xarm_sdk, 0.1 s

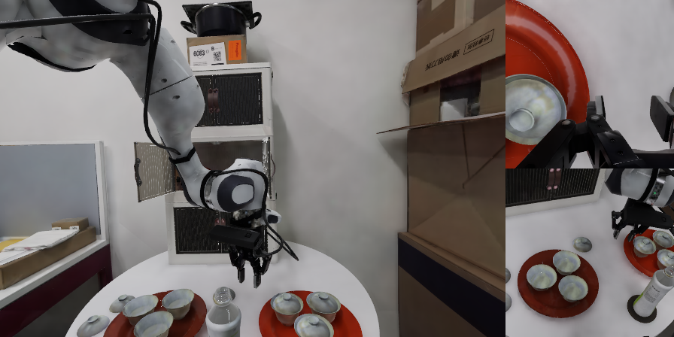R 568 -140 103, -1 1 -100, 15 99 1, 45. Camera 25 -382 459, 92 37 -6, 37 -93 -4
arm.set_servo_cartesian([568.2, -139.8, 103.5, 179.4, -0.5, 171.4])
arm.set_gripper_position(437)

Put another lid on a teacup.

arm.set_servo_cartesian([565.6, -98.2, 113.8, 179.6, -0.1, 173.7])
arm.set_gripper_position(436)
